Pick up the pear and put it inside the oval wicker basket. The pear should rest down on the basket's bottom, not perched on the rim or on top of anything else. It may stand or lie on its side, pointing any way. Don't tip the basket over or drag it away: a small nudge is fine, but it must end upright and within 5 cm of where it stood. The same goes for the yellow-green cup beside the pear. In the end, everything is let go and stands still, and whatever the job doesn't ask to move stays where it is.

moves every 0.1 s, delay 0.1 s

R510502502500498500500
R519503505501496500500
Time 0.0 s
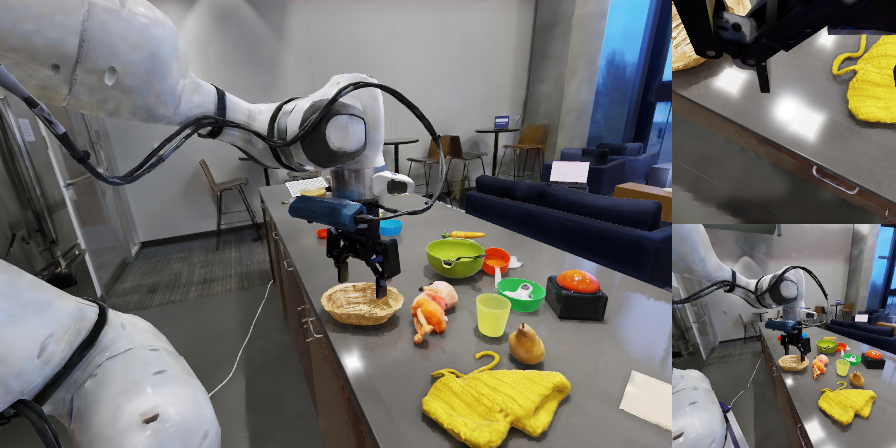C518 R506574382498600495433502574088e421486304

R537506509501494500500
R553508512501493500500
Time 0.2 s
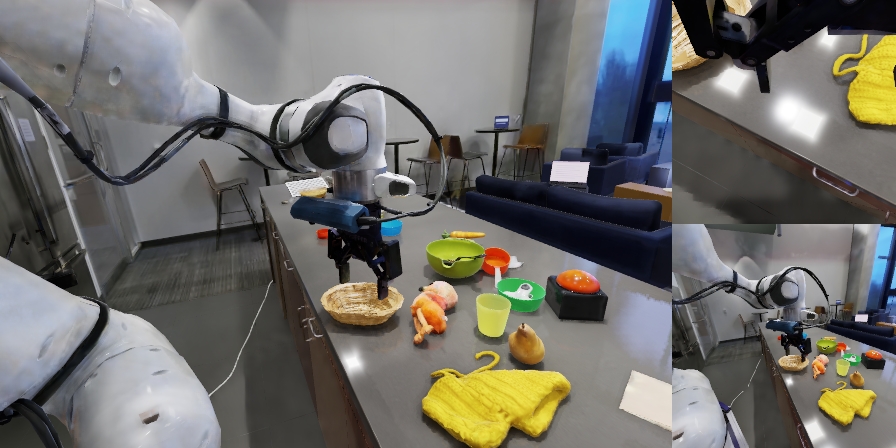C518 R508575383498600496431502573088e423485305

R570511515500492500500
R582513518500492500500
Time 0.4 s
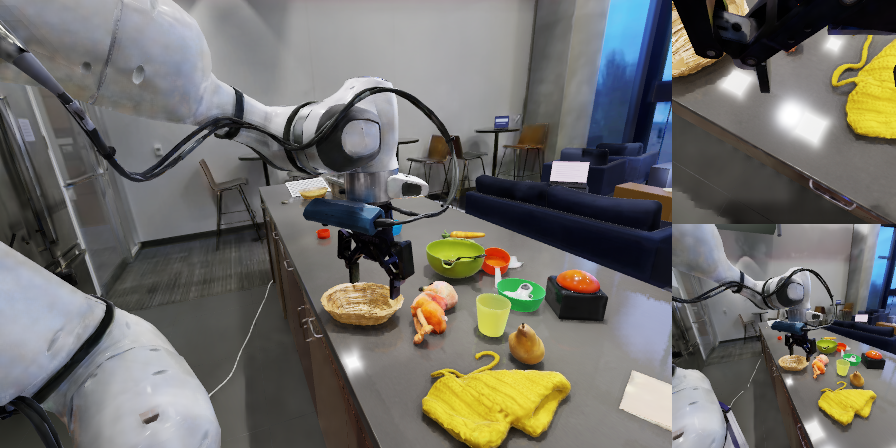C518 R515577384498600497429501570088e428484309

R589516520499492500500
R593518520499492500500
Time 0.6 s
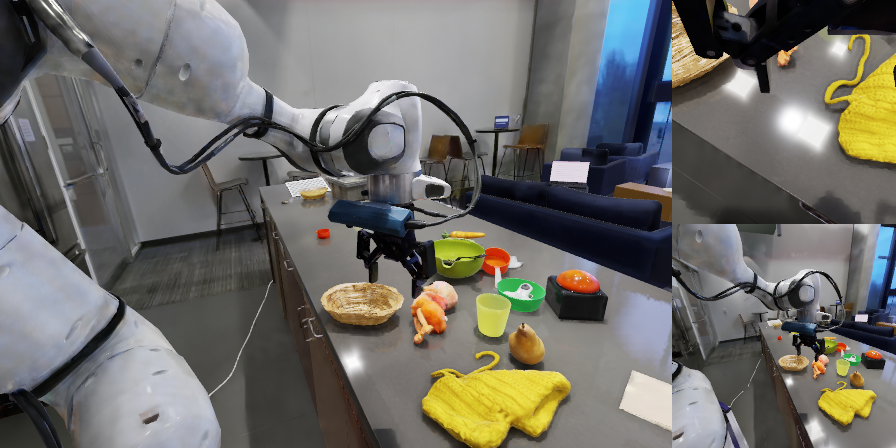C518 R526579387498600498427500568088e436482315

R594519521499492500500
R593520521499492499500
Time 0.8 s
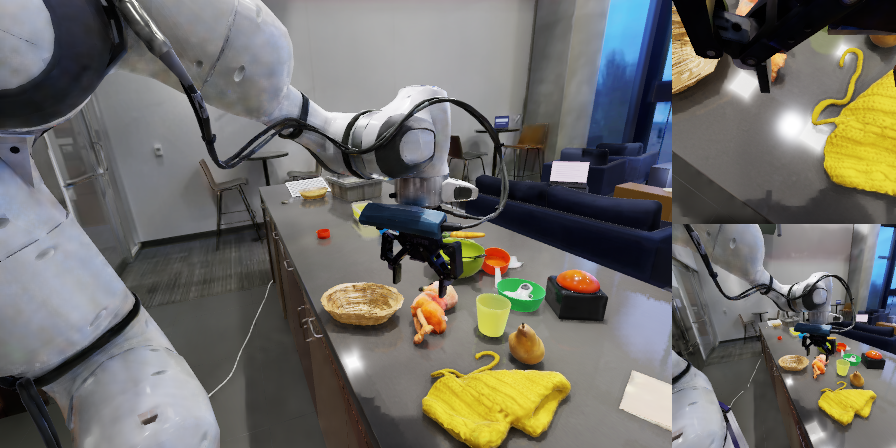C518 R539581389499600498424500565088e446482323

R592521522499492500500
R590522523500492500500
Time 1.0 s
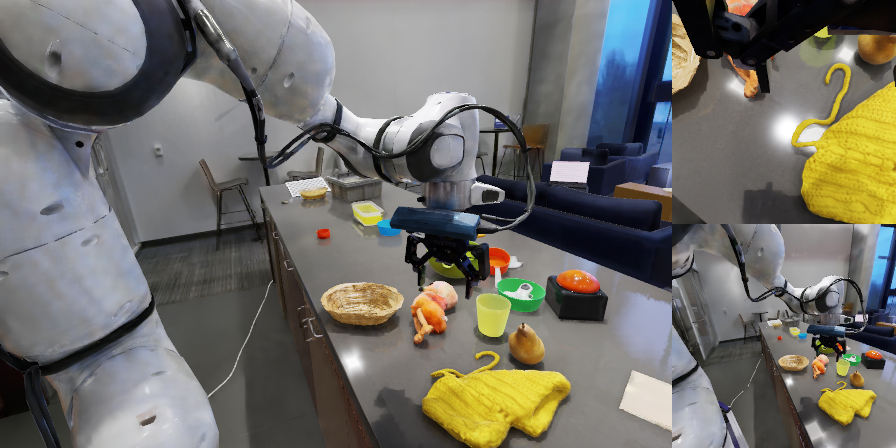C518 R551585391499600497422502562088e455484330

R589524524501492500500
R589526525502492501500
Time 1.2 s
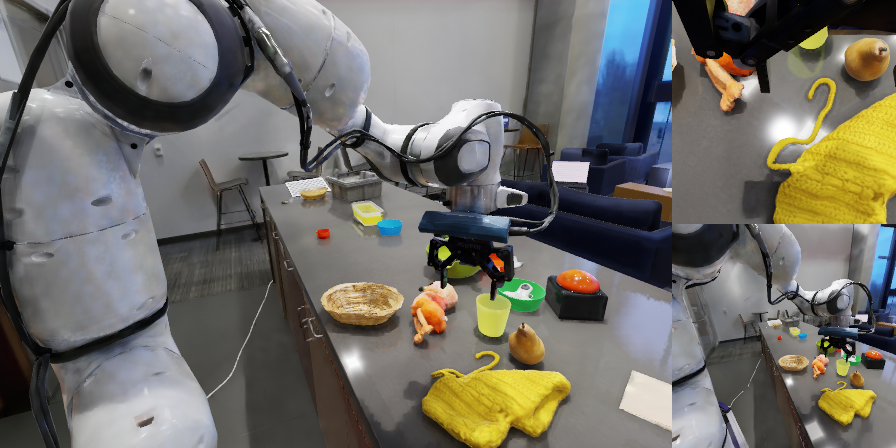C518 R563588393500600496420502559088e464487337

R582526524503492501500
R575526523503492501500
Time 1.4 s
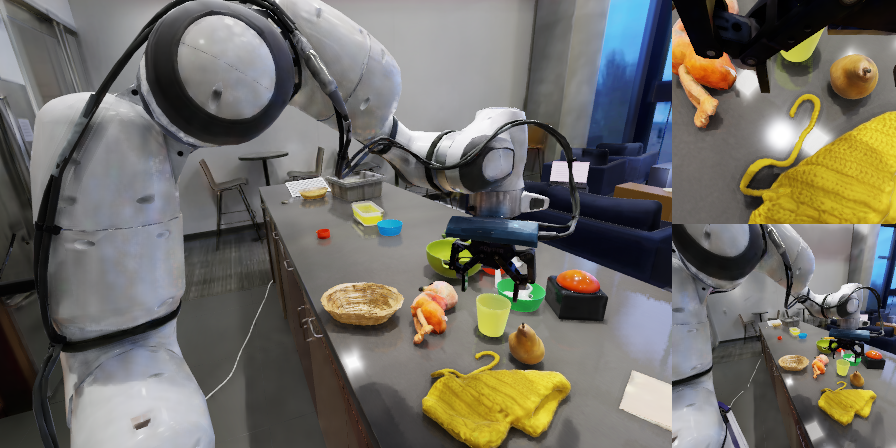C518 R574592396500600497417502556088e473491342

R561522519503492501500
R549518517502492501500
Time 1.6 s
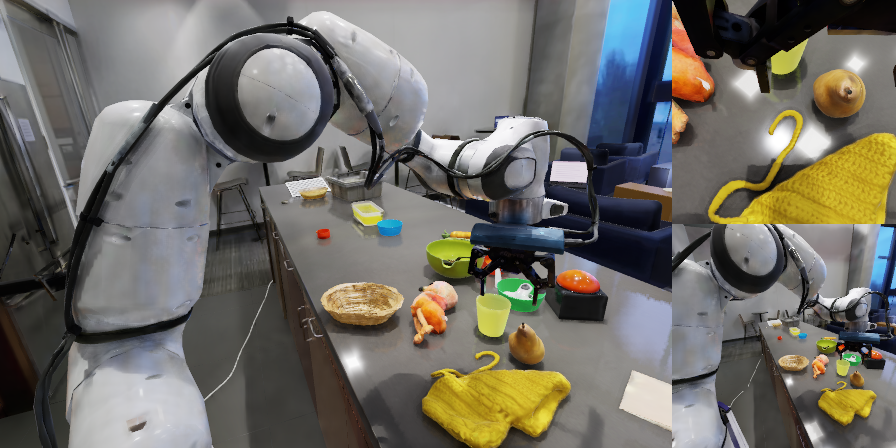C518 R584597398501600497416502553088e480496347

R536512514502493501500
R526508512503493502500
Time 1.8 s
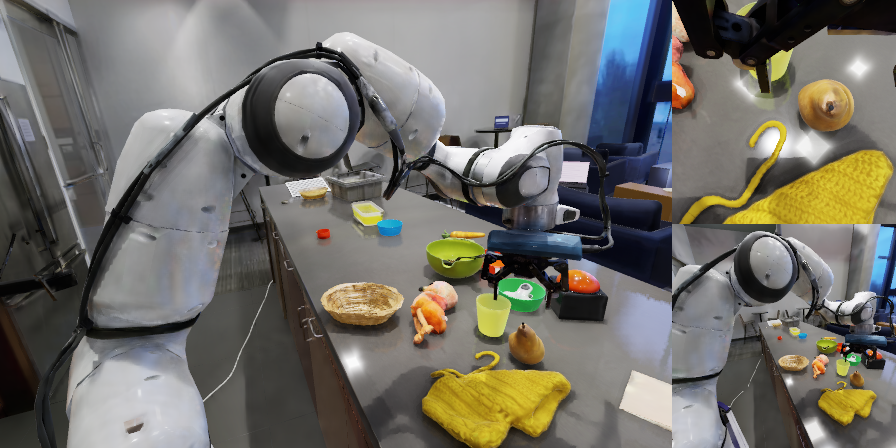C518 R590600399502600497414503551088e485500349

R518503509503495502500
R512501507503496503500
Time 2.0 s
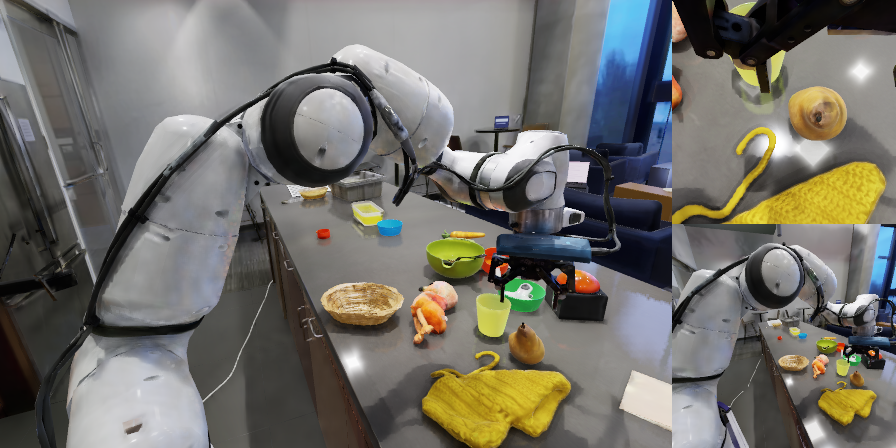C518 R593601400502600498412503548088e487503350

R507498506502498503500
R504497505502498503500
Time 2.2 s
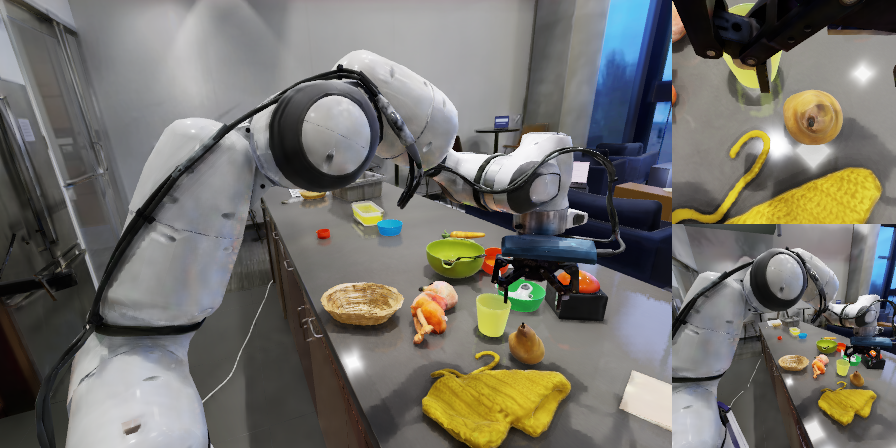C518 R594602400502600498412503548088e488504351

R502497505502499503500
R501497504502499503500
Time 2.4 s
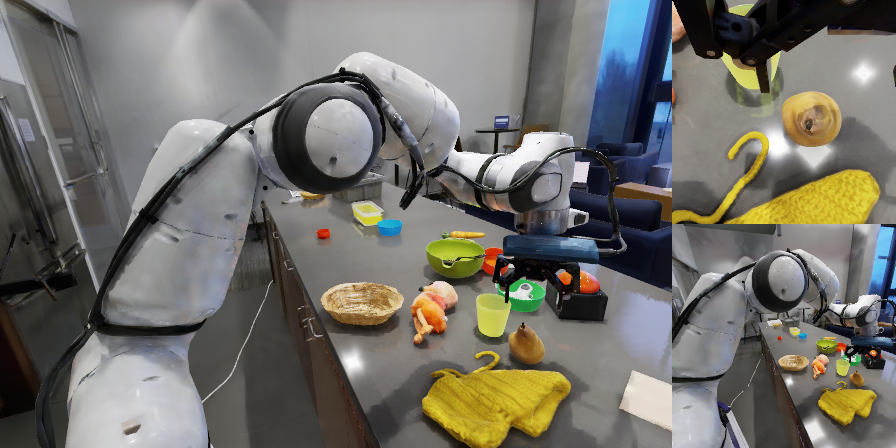C518 R595602401502600497412503547088e489504351

R500497503502499503500
R500497503502499502500
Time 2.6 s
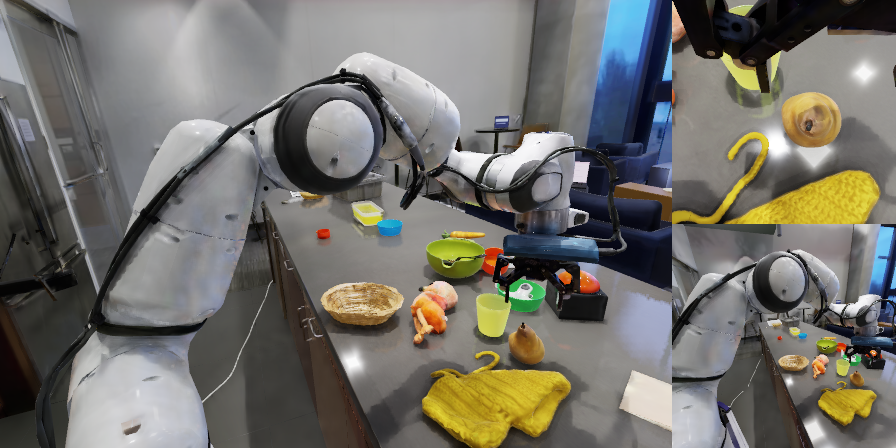C518 R594601401501600498412502547088e489505351

R501498503502499502500
R501499502
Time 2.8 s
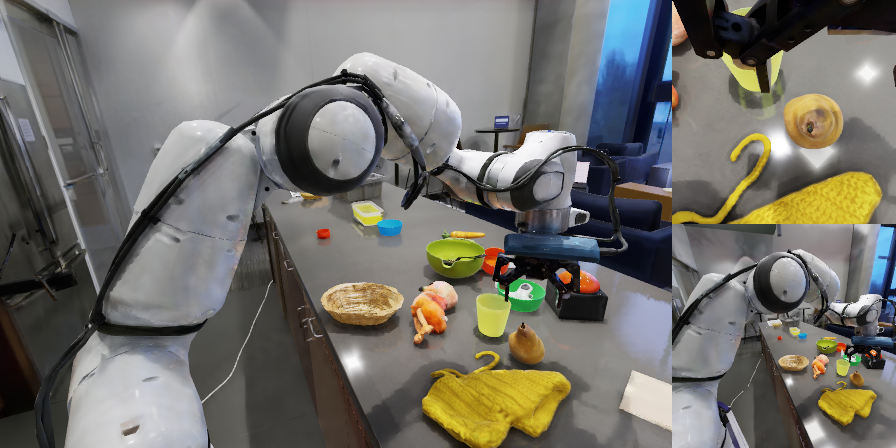C518 R595601401500600499412501547088e489505351

hold
hold
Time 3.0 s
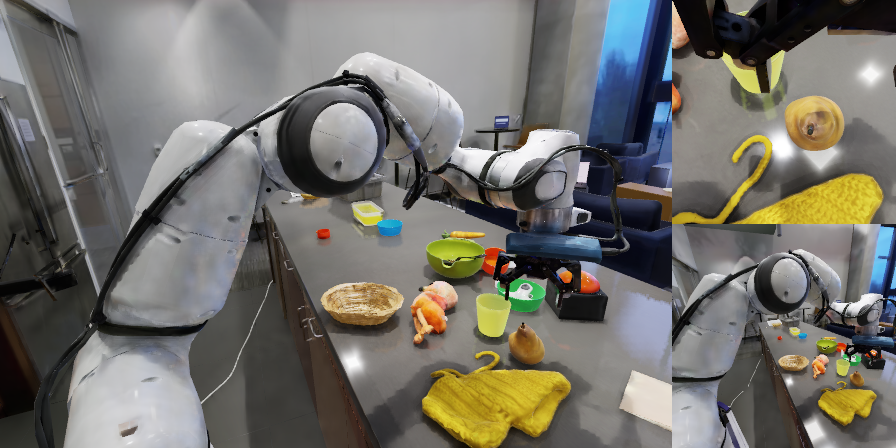C518 R595601401500600499412500547088e490505351

hold
hold
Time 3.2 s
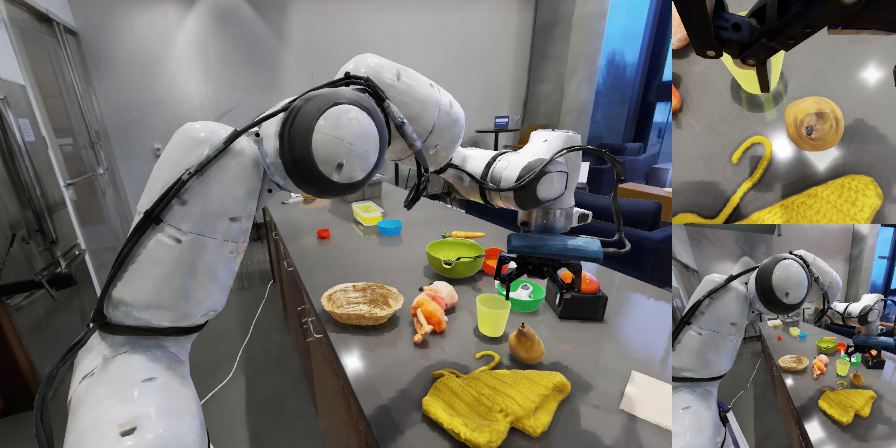C518 R595601401499600500411500546088e490505351

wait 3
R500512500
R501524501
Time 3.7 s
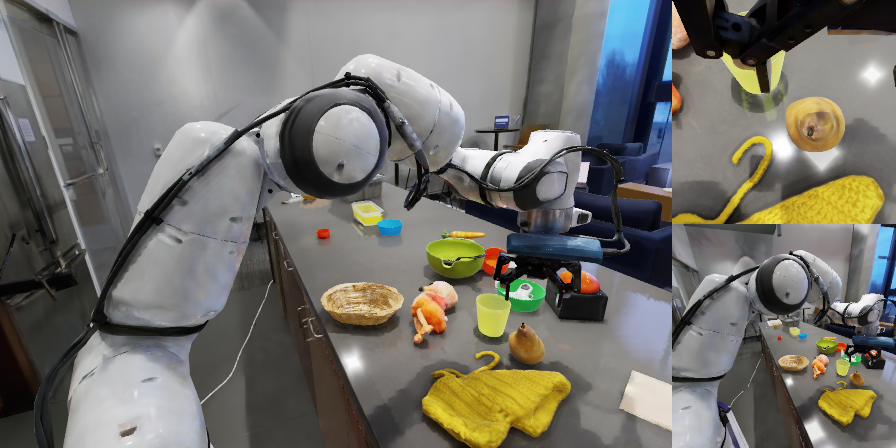C518 R595601402499600499411500546088e490506351

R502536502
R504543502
